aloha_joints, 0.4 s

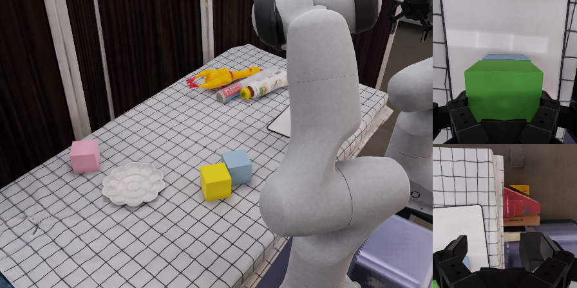R joints -20 -47 -34 -150 -25 107 7, 170 -546 307, 0 0 -100, -100 -2 0, 85. L joints -35 32 -26 -104 18 131 -31, 340 -303 121, 0 0 -100, -99 -10 0, 65. Camera -173 759 840, 51 -60 -62, -76 -65 0
[-0.610, 0.552, -0.461, -1.813, 0.320, 2.294, -0.533, 0.76, -0.356, -0.822, -0.599, -2.626, -0.444, 1.870, 0.115, 1.00]

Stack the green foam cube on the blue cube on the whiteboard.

[-0.610, 0.552, -0.460, -1.813, 0.319, 2.295, -0.533, 1.00, -0.356, -0.822, -0.599, -2.626, -0.444, 1.870, 0.115, 1.00]
